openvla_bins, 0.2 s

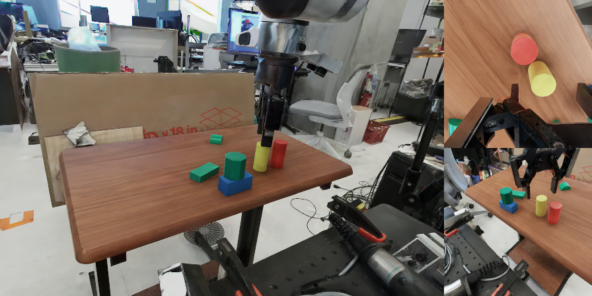R 89 -23 560, -9 91 40, -2 40 -92, 63. Camera 273, 9 -91 -40

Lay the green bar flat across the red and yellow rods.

114 122 120 128 143 134 255
